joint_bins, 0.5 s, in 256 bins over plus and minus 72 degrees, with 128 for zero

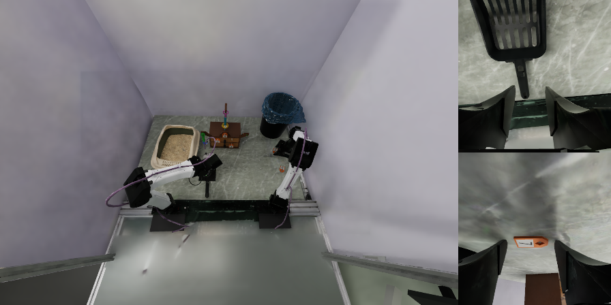R joints -22 126 91 -54 -8 90, 405 -406 12, 5 12 -99, -92 38 0, 72. L joints -58 82 57 -50 -15 -52, 156 81 97, 33 -8 -94, -6 -100 7, 43. Camera -164 2 957, 50 -5 -86, -2 -100 4

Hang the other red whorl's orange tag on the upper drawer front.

128 127 127 129 129 127 213 128 128 128 127 129 126 127
